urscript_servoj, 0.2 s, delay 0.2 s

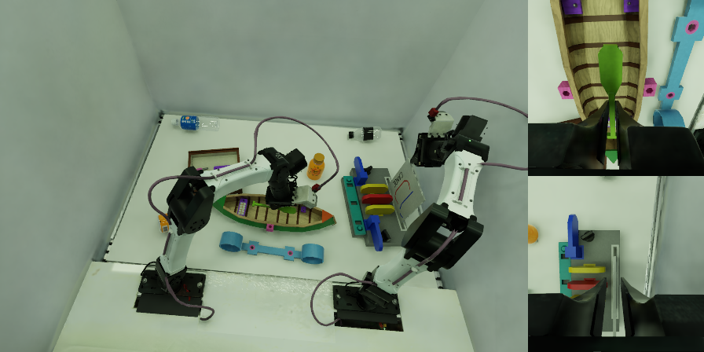R joints -27 95 95 -50 -22 -24, 395 -449 242, 69 7 -72, 9 -100 0, 18. L joints -50 115 98 -64 10 46, 257 -4 104, -4 -24 -97, -99 11 2, 7. Camera -195 21 944, 56 2 -83, 7 -100 2
servoj([-0.4758, 1.6609, 1.6521, -0.8770, -0.3874, -0.4264]) # right
rq_move(203) # right
servoj([-0.8683, 2.0043, 1.7170, -1.1221, 0.1799, 0.7973]) # left
rq_move(234) # left

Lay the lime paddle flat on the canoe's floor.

rq_move(201) # right
servoj([-0.8568, 2.0054, 1.6746, -1.0662, 0.1694, 0.7799]) # left
rq_move(255) # left
